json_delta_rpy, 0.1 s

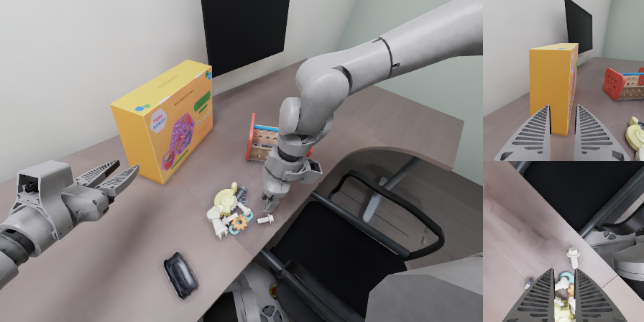R 336 -172 86, 5 3 -100, -98 17 -4, 36. L 417 211 216, 87 -34 -35, -37 -93 0, 46. Base. Head -12 48. Camera 48 11 625, 65 -19 -74, -19 -98 9

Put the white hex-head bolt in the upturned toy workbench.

{"right": {"position": {"x": -6.5, "y": 2.4, "z": -2.7}, "rotation": {"roll": -0.7, "pitch": 0.9, "yaw": 3.0}, "grip": 0.31}, "left": {"grip": 0.40}}
